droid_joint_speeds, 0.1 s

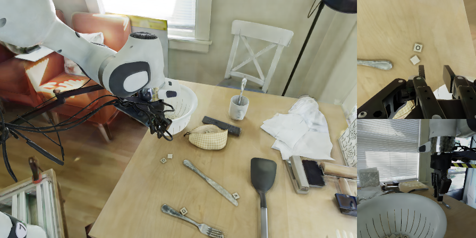R joints 17 8 -3 -135 -2 140 -6, 490 113 155, -2 -3 -100, -38 93 -2, 30. Camera 328 -348 688, 35 63 -70, 87 -50 -2

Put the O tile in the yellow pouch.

[-0.04, 0.27, -0.01, 0.00, 0.04, 0.28, 0.05, 0.65]
